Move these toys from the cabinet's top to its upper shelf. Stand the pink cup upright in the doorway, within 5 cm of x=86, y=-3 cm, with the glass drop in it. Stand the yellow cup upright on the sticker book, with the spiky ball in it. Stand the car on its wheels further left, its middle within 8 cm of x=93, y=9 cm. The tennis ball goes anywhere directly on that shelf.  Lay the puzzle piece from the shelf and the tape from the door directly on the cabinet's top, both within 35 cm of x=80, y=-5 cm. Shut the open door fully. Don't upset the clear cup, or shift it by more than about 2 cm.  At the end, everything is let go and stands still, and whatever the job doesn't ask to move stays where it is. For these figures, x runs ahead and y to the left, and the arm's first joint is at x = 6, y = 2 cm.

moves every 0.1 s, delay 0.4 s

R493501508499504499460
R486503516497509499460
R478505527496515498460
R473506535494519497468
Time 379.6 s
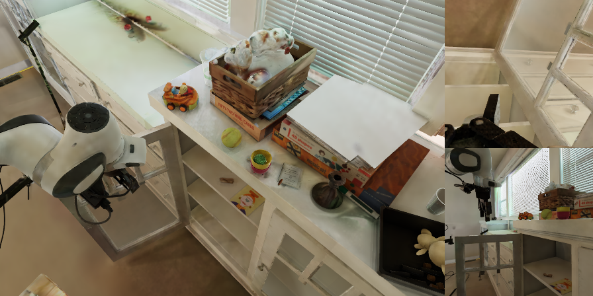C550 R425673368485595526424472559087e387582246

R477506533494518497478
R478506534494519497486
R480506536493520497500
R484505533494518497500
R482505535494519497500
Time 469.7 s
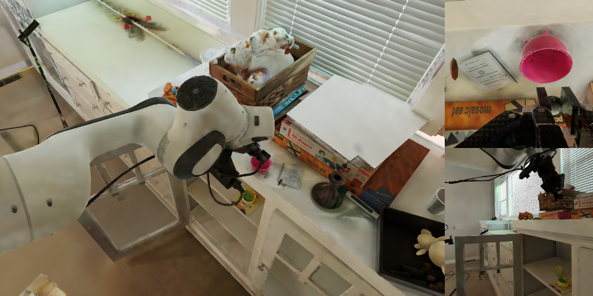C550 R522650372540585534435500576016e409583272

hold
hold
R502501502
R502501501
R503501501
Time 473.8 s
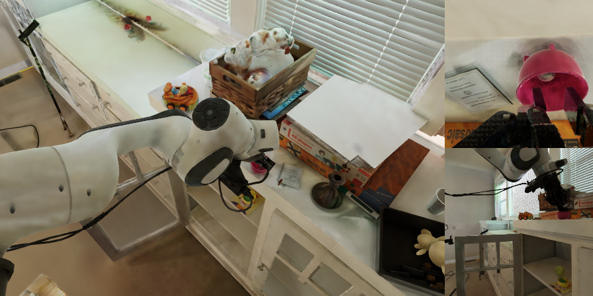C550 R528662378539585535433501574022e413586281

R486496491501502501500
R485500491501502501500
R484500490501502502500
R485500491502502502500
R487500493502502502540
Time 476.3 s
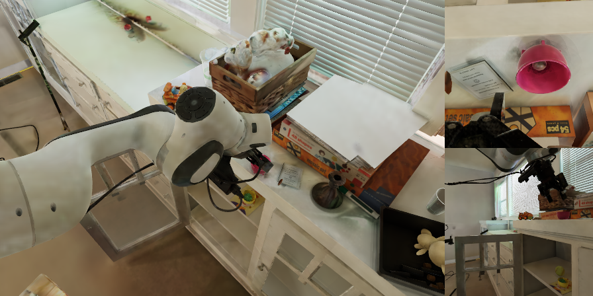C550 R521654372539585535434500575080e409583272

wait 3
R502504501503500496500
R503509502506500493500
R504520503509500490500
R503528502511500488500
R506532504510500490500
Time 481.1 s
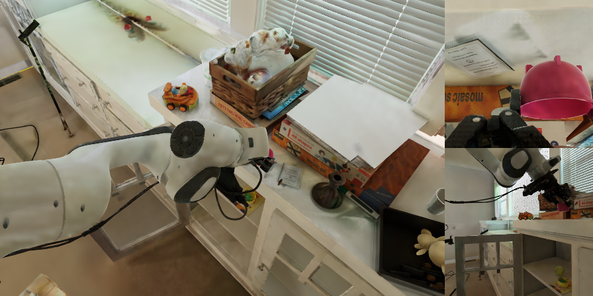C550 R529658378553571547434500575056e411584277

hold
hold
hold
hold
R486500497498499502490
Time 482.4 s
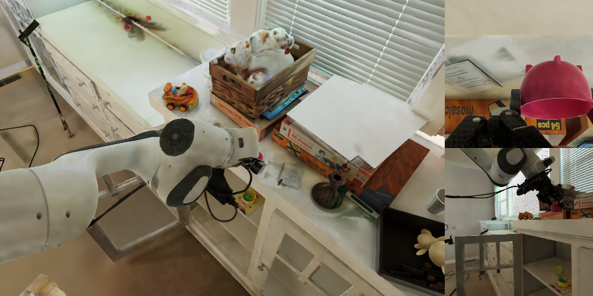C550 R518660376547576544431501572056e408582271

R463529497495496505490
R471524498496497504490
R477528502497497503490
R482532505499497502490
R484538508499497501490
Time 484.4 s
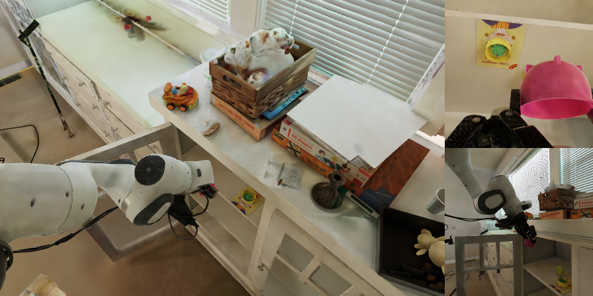C550 R486705381531585543421498561056e410586284

R511546522503498497490
R512540519503499498490
R515541522503500498490
R517542526504500498490
R518545530505499497490
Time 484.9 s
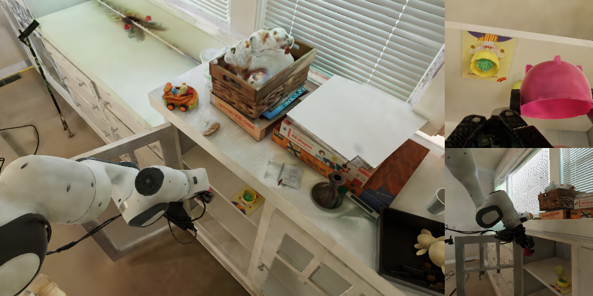C550 R483719385532584545418500558056e417591293

R517539526505499497490
R520540528506500497490
R523540531507500496490
R526542535508500496490
R524536529507501497490
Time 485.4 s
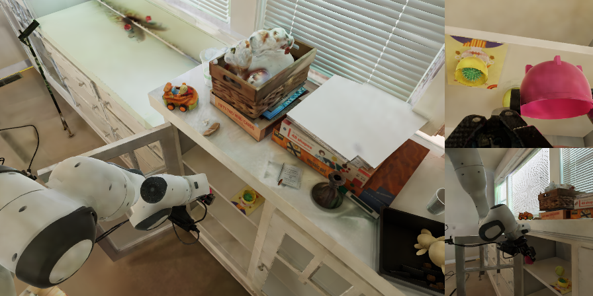C550 R484732392533581548417500556056e428601302

R527537530507502497490
R529536533507502496490
R531536537508502496490
R527530530507502497490
R529530532505502497490
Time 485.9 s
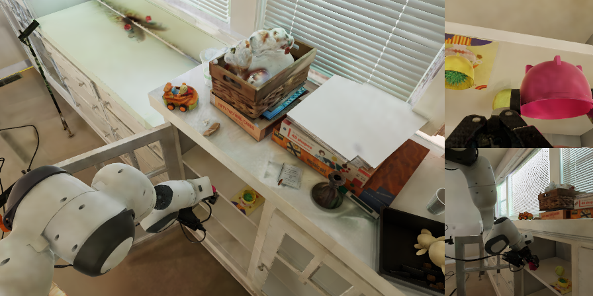C550 R488743400536576554416501554056e437615309

R531528534504502498490
R533527537504502498490
R533526538502502498490
R532526534
R530524529
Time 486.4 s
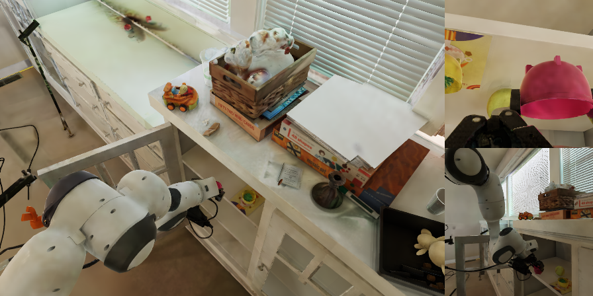C550 R494751411538572559416500554056e442628315

R527522524
R524520519
R520522513
R517523508
R515524504
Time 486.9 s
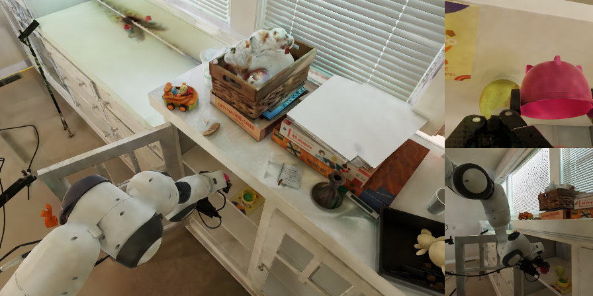C550 R501755423539569561416500554056e443638320

R514524502498502501490
R514523501498502501490
R514522501498502501490
R512520500
R511518499
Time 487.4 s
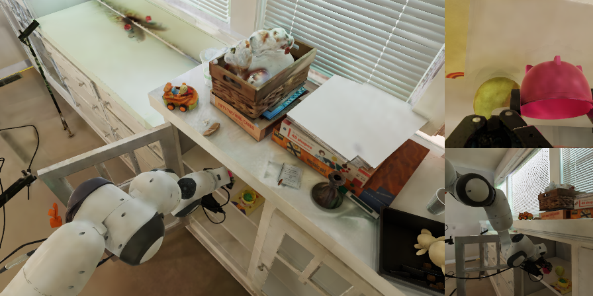C550 R504758427539569561416500554056e442644322

R510516497
R510515496
R510514496
R509514495
R508512496
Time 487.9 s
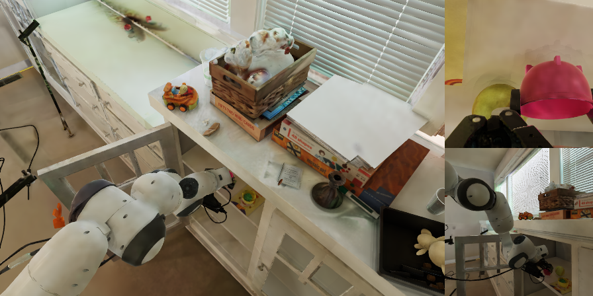C550 R505760429539569561416500554056e442647323

R505508498500502501522
R502504500500501500522
R501501501500500500522
R499499501500500500516
R499499500500500500507
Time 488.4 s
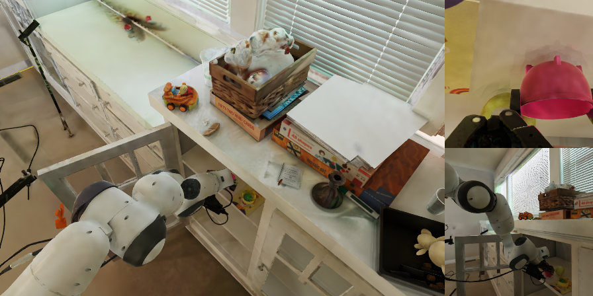C550 R507763427539570559417500555056e443649323

hold
R499499498
R500499498
R500499498
R500499498
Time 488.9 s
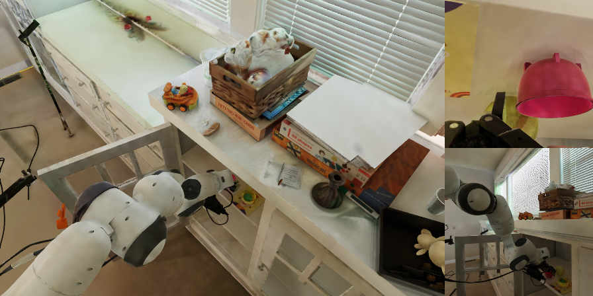C550 R507764428540570559417500556077e442650324

R500499498
R499499498
R499499498
R499499498
R499499498
R499499498
R499499498
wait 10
R492489490
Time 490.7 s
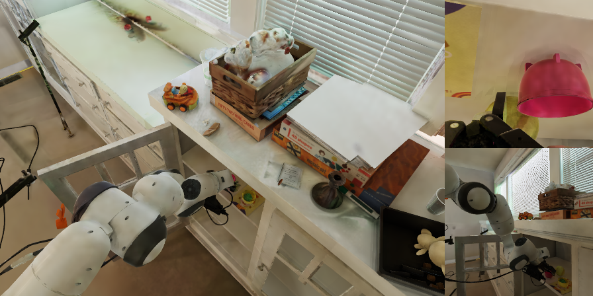C550 R507763427540570559417500556077e443649323

R484479479
R470465467499499501500
R459454458497498503500
R448448455493496505500
R441444454491495507500
R454458464492497506510
R451458467491496507510
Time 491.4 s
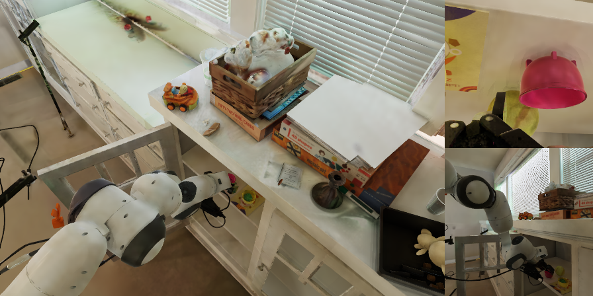C550 R503758421540570559417501556077e442640321

R449456470490496507508
R446446476490495507500
R446435481490494506500
R450425491492494505500
R455420498494494504500
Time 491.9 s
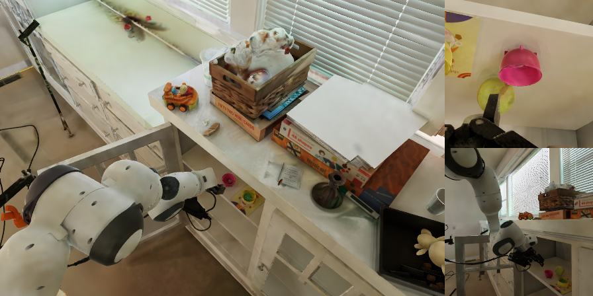C550 R487742409533577555414501552087e433616313

R461418508496494504500
R465419514498495504500
R469421520499495503500
R472423522499495502500
R474424523499495501500
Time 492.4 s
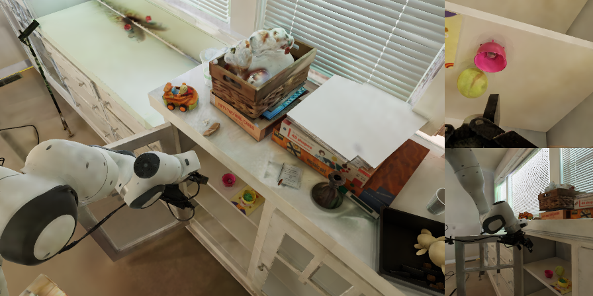C550 R471717406526583549411502545087e414596302

R476422527499495501500
R478419530499496500500
R479417532499496500500
R481418537500502499500
R482420541500508498500
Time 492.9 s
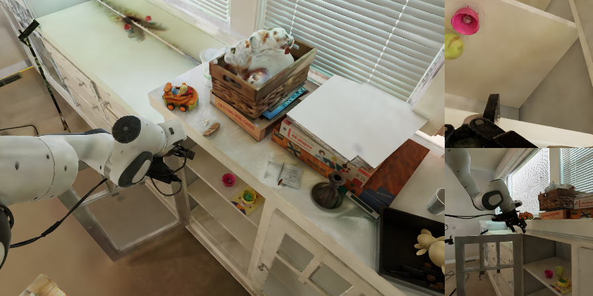C550 R460690411520584550408500538087e403586288

R486430545501516497500
R488440548501522496500
R492453549502526496500
R496463550502528496500
R500471550502529495500
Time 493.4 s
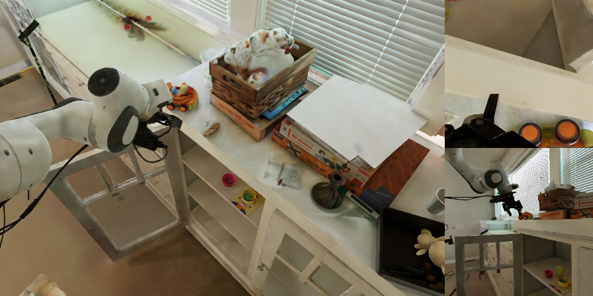C550 R453662420521584549409499541087e402583281

R501475550502530494500
R502478548503529494500
R501480545503526494500
R502482540503522494500
R502485533502515494500
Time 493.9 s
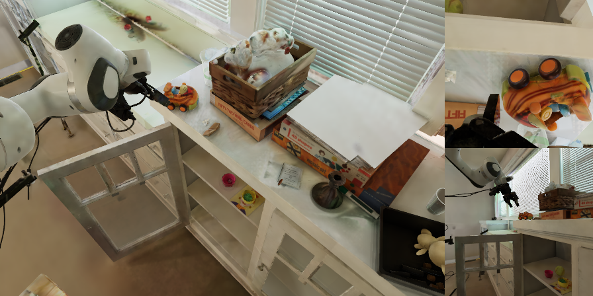C550 R450650430537583541427499568087e399586288

R501486529502512494500
R500487526501511495500
R499487525501511495500
R498487525501511495500
R497488526502511495500
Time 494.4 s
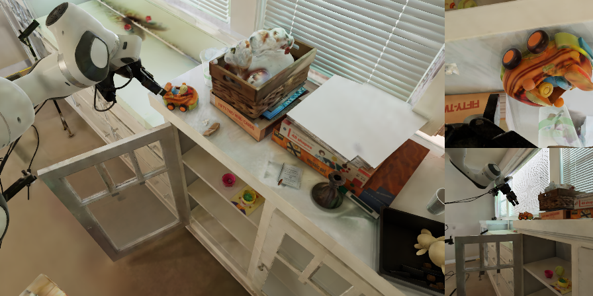C550 R450646439547582532445499584087e397590300

R496489525502511495500
R495491523502508495500
R495492520501505495500
R495493517501503496500
R495494515501502496500
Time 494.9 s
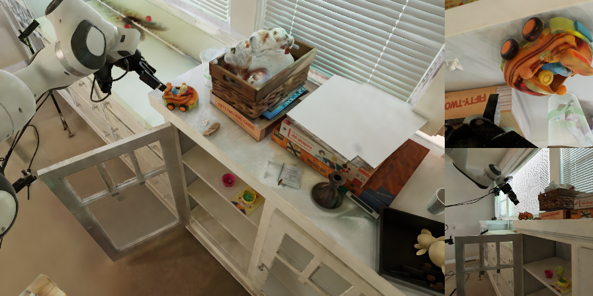C550 R452644442552581527456499590087e395594305

R494494513501502496500
R494494513501502496500
R494494512501501497500
R496493511
R499492507
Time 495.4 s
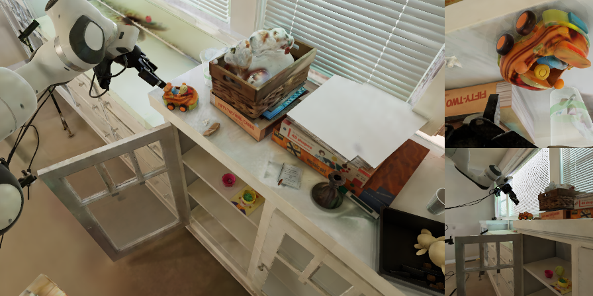C550 R452644443554581525459499591087e395596309

R502493503
R502495500
R501498498
R500500498
R499502498
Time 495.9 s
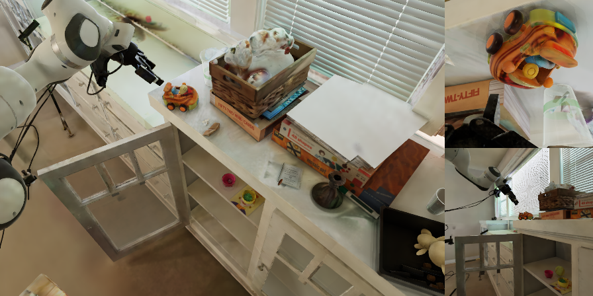C550 R450643447556579525460500591087e393598312

R499502498
R499502498
R499502498
R499502498
R499502498
R499502498
R499501498
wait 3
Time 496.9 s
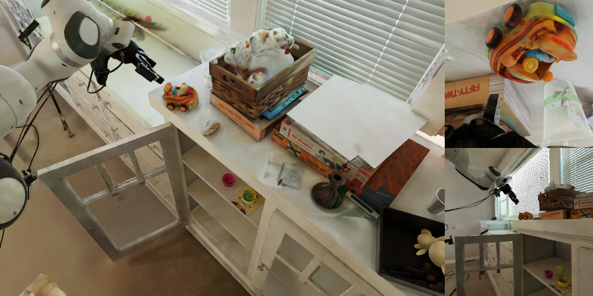C550 R450642447556579525460500592087e394598312

hold
hold
hold
hold
hold
hold
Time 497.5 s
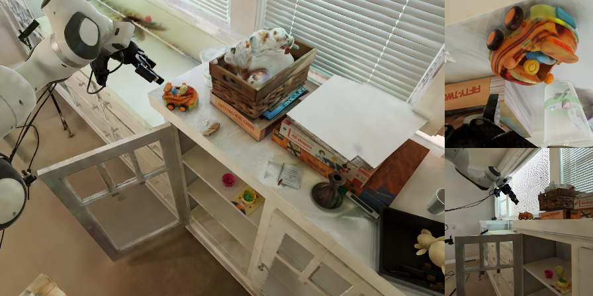C550 R450642446556579525460500592087e394598312

R501500502
R501500502
R504503503501504498500
R507507504501509496500
R510512506502516494500
R512516508503522493500
R514517512504526491500
R514517515504527490500
R515519516504526490500
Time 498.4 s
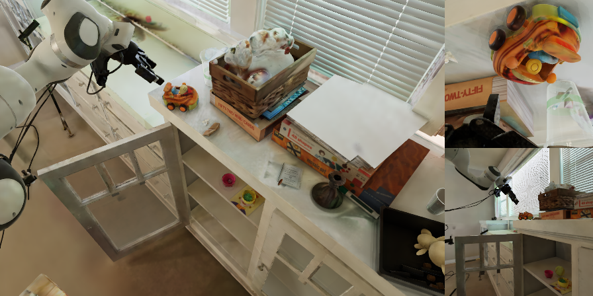C550 R451643446558578523464500593087e393600313

R514522517504524490500
R513525516503517491500
R511528515503511494500
R510528512502506496500
R509527509502504497500
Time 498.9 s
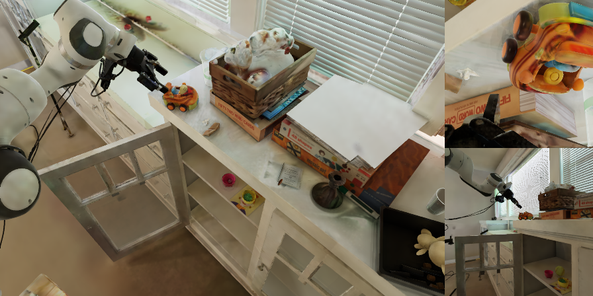C550 R458652446568573506492499600087e392609322

R505516509503502498500
R502508509503501498500
R499503508503501499500
R497501507503501499500
R497501507503501499500
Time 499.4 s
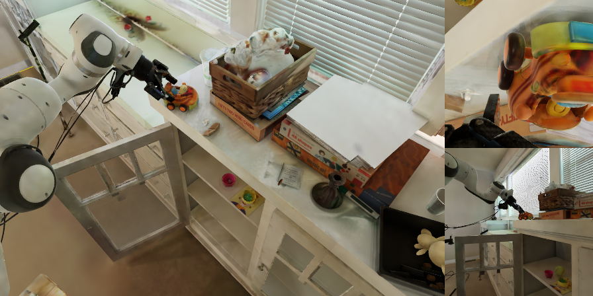C550 R462663448571570500500499600087e393617329

R497501506
R497501505
R497501504501501499460
R497501503500501499460
R498501503500500500460
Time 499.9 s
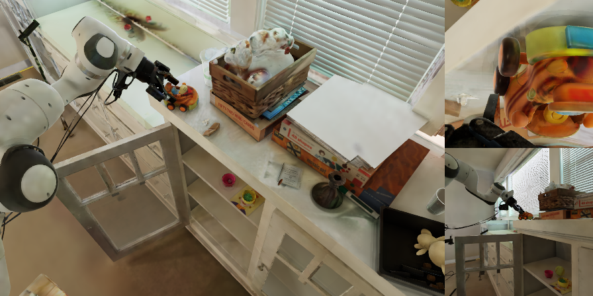C550 R463663449571570501501497600087e393618329

R499500502500500500460
R500501499499500501460
R500501499499500501460
R500501499499500501460
hold
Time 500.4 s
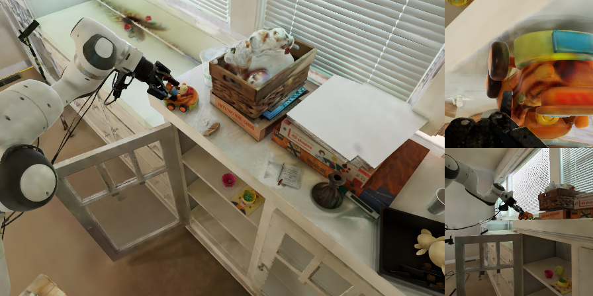C550 R462663450572569502501496600068e392619330

R500501498
R500501498
R500501498
R499494497
R498488495
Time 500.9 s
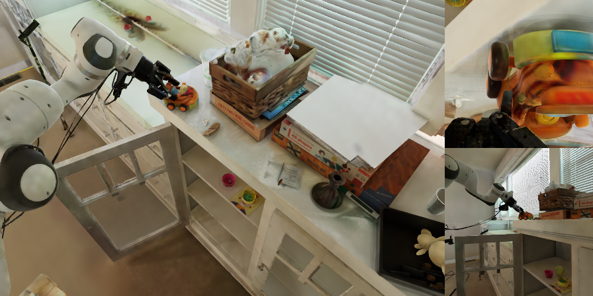C550 R462663450572569502501495600067e392619330

R496477494
R494467493
R495469494
R496476495
R497484496
R498490496
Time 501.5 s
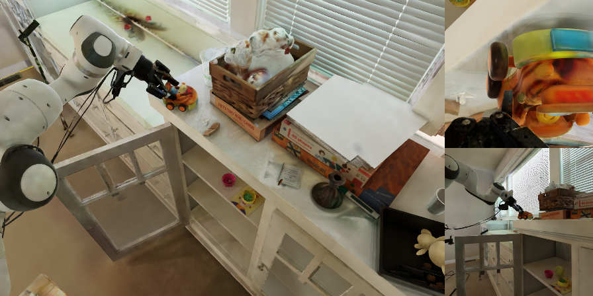C550 R461660449572570501502497600066e392619330

R498491497
R498492497
R498493497
R498496497
R499499497
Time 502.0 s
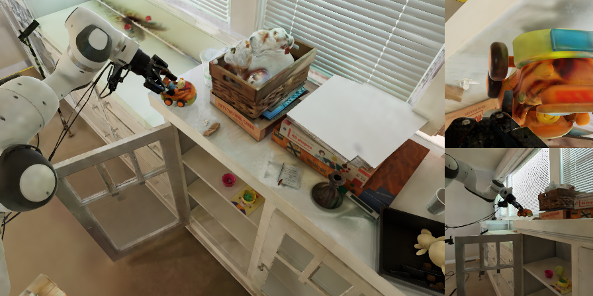C550 R461656449572570501502497600066e392618330

R500502498
R501503498
R501502499
hold
hold
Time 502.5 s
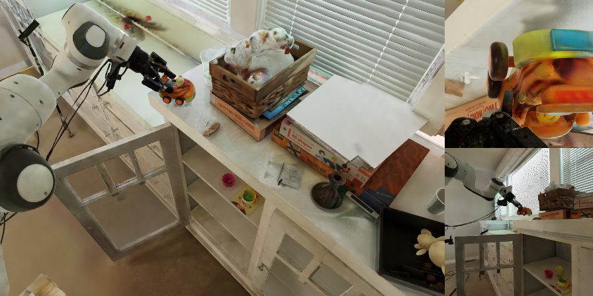C550 R460654448571570502501496600066e392617329

R501498501
R501499502
R501499502
R501500502
R501500502
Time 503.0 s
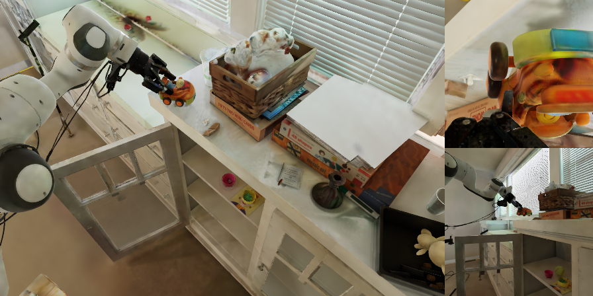C550 R460654448572570501501497600066e392617328

R498500497500495500490
R496501492500491501490
R493501483498484503490
R489501473496478504490
R487501466495474506490
R485502461494473507490
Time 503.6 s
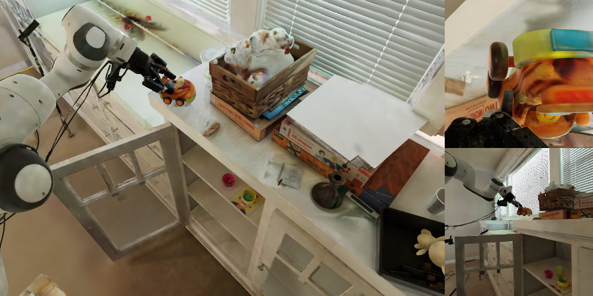C550 R460654449572569504498497600066e392613325

R484503459494472507490
R484502460494472507490
R486502462495472506490
R488500463495472505490
R490499465496472505490
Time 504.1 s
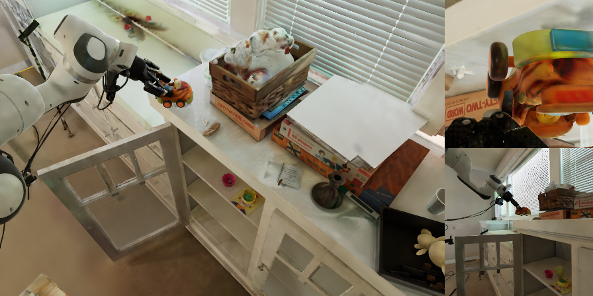C550 R457654442566572521470500595066e392598311

R493498466496472505490
R495499466496473505490
R496500467496473506490
R497502467497473506490
R498504468497474506490
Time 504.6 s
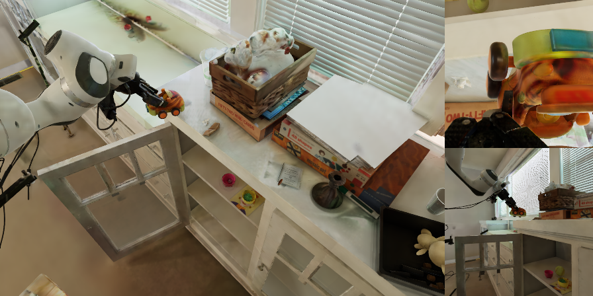C550 R450656431552577537438504579066e397587292

R500510466497474505490
R502516465498474505490
R507525470499480504490
R513531474500486503490
R516535478501490502490
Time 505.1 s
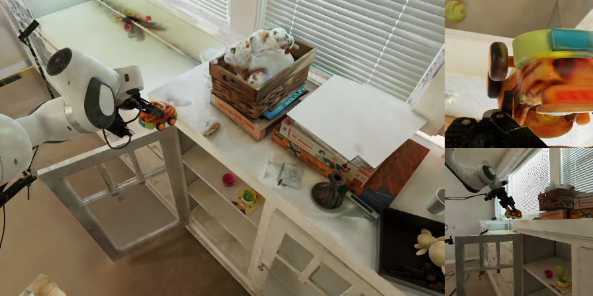C550 R445660419532583546415503552066e401583278

R516524487501494502490
R519525492
R522526496502501500490
R524532498503503500490
R525526501503504499490
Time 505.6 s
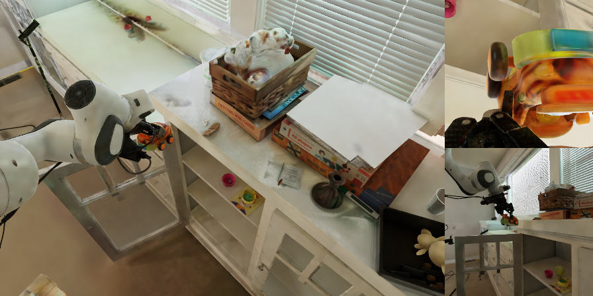C550 R443674408518585549405501532066e403582272

R527529502502505499490
R530531502502505499490
R532535501502505499490
R531527502502504498490
R532529502502505497490
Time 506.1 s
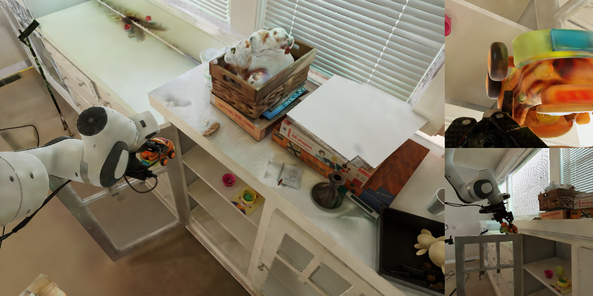C550 R443686404516585549405499532066e403582275

R531531503502505497490
R532536502502505497490
R530529503502504497490
R532532505502504497490
R533534508502505498490
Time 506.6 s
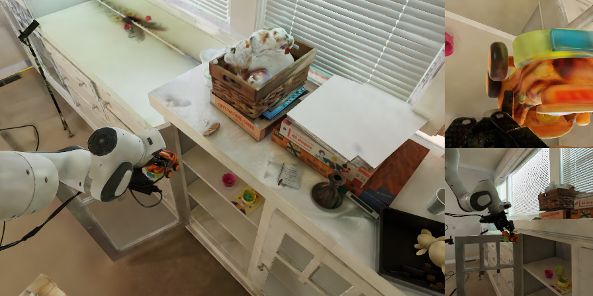C550 R446700402517585550406498534066e401584283

R534539509503505498490
R532531512503505498490
R534534518504505499490
R536537523504505499490
R538542526505505499490
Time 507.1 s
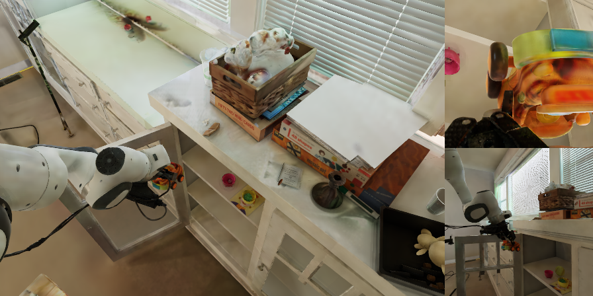C550 R449714399519585550407500536066e404588293

R535536524505505500490
R536537529506505499490
R538536533507505499490
R541538538508506499490
R538532533506506500490
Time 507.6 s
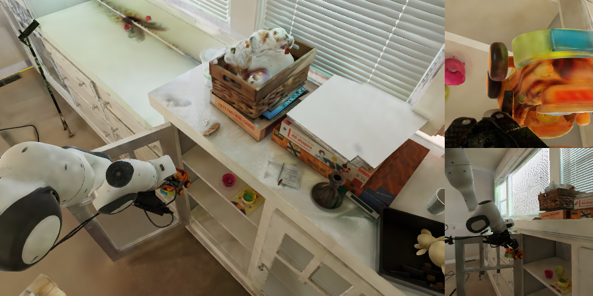C550 R454726401522583552407502537066e415596302

R540532535507506500490
R542532538508506499490
R544533542509506498490
R541529534507507499490
R542531535507507499490
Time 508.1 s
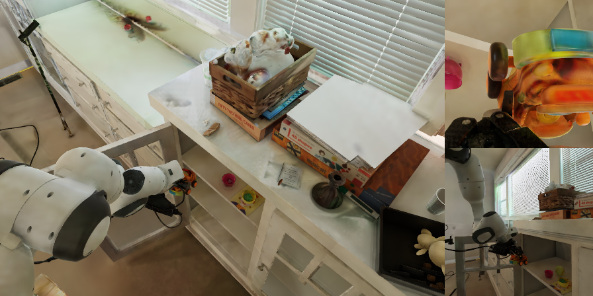C550 R459737409524579556407502537066e427608310

R544531537507507499490
R547533540508507499490
R543528532507507499490
R545528533506508499490
R546527536505508500490
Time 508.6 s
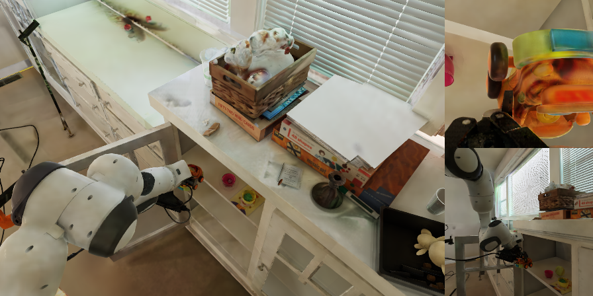C550 R464744420526575561407501538066e434621317

R547525539505508500490
R545523541504508501490
R543522538502508502490e489542523
R541520534501508503490
R538517529501508503490
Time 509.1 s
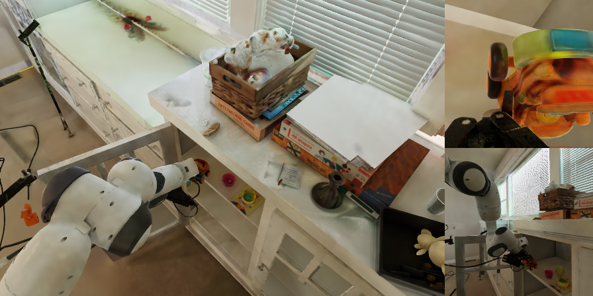C550 R471750432528570566408499540066e437633322

R534515522501508503490
R532516516501507502490
R531518511500507502490
R530519508500507502490
R529519507500507502490
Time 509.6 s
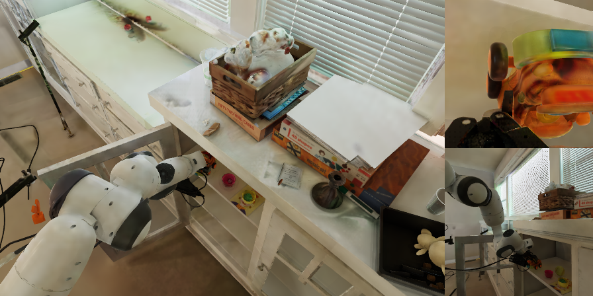C550 R477753444528569566409497542066e434642328

R527519507500506502490
R526518507500506502490
R526517505500506502490
R525515503500506502490
R524513501500505502490
